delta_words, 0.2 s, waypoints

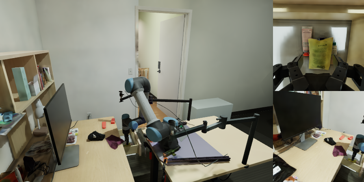R -102 958 1323, 2 100 -2, 26 -2 -97, 65. Camera 813, 0 30 95, 100 0 0

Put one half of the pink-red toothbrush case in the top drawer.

R left 20 up 53 away 41 tipaway 10 ccw 11 tipright 3 close 1
